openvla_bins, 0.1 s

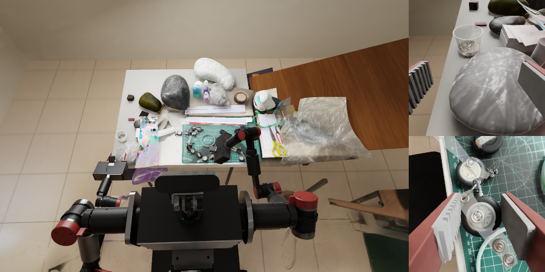R 44 107 1299, -44 38 81, 13 -87 48, 30. L -458 101 1250, -1 -61 79, 100 0 2, 70. Camera 1236, 2 -48 -88

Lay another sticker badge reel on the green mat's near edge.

128 130 132 128 128 128 88 128 128 128 128 128 128 255
